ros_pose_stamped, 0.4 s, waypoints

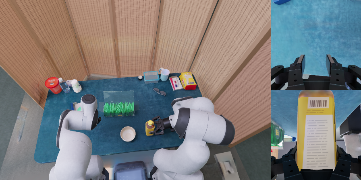R 297 -153 126, -9 90 -43, -99 -11 -1, 54. L 298 257 203, -2 18 -98, 10 -98 -18, 36. Camera -126 -22 1228, 57 -2 -82, -2 -100 2
right_pose: {position: {x: 0.2970, y: -0.1531, z: 0.1260}, orientation: {x: -0.633, y: 0.561, z: 0.394, w: 0.360}}
right_gripper: {position: 0.0543}
left_pose: {position: {x: 0.2980, y: 0.2574, z: 0.2031}, orientation: {x: -0.994, y: -0.053, z: 0.005, w: 0.092}}
left_gripper: {position: 0.0361}

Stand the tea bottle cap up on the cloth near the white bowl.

right_pose: {position: {x: 0.3023, y: -0.1477, z: 0.1044}, orientation: {x: -0.618, y: 0.559, z: 0.410, w: 0.371}}
right_gripper: {position: 0.0146}
left_pose: {position: {x: 0.2981, y: 0.2572, z: 0.2033}, orientation: {x: -0.994, y: -0.053, z: 0.005, w: 0.092}}
left_gripper: {position: 0.0359}
